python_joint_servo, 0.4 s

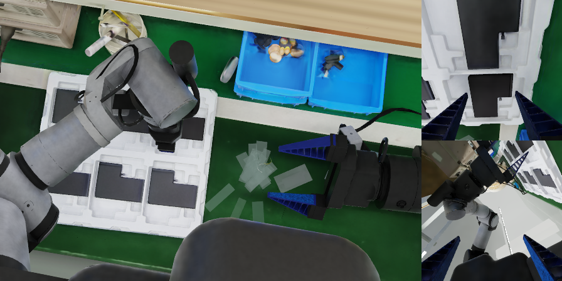R joints -11 -30 11 -74 -123 90 -71, 248 -65 184, 0 100 0, -62 0 -79, 103. L joints -34 27 -36 -92 38 93 -47, 337 126 17, 0 0 -100, 100 5 0, 78. Camera 137 26 1137, 15 2 -99, 16 -99 0
right.servo_j([-0.189, -0.516, 0.185, -1.294, -2.142, 1.569, -1.241])
right.gripper.move(0.103)
left.servo_j([-0.600, 0.473, -0.621, -1.598, 0.659, 1.618, -0.824])
left.gripper.move(0.078)

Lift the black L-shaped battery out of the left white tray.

left.servo_j([-0.603, 0.478, -0.625, -1.599, 0.665, 1.617, -0.825])
left.gripper.move(0.054)
